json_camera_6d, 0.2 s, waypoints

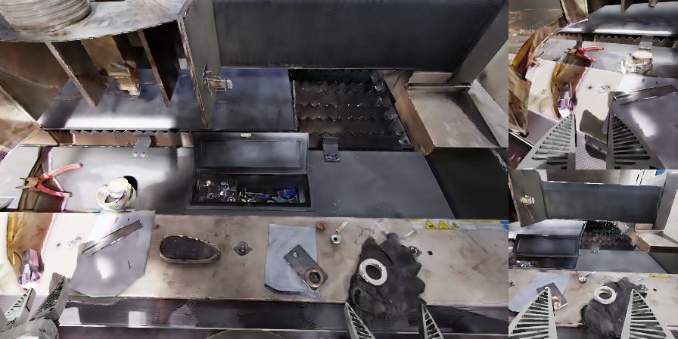R 232 251 432, 2 -52 86, 100 1 -2, 119. L -438 254 515, -38 -22 90, 91 -27 32, 50. Camera 616, 0 -59 -81
{"right": {"position": [0.232, 0.251, 0.432], "rotation": [-0.004, -0.856, -0.517, 1.000, 0.007, -0.020], "gripper": 0.119}, "left": {"position": [-0.438, 0.254, 0.515], "rotation": [-0.174, -0.938, -0.299, 0.910, -0.270, 0.316], "gripper": 0.050}}

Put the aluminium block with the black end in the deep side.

{"right": {"position": [0.232, 0.251, 0.432], "rotation": [-0.004, -0.856, -0.517, 1.000, 0.007, -0.020], "gripper": 0.119}, "left": {"position": [-0.444, 0.249, 0.515], "rotation": [-0.220, -0.927, -0.304, 0.855, -0.333, 0.397], "gripper": 0.051}}
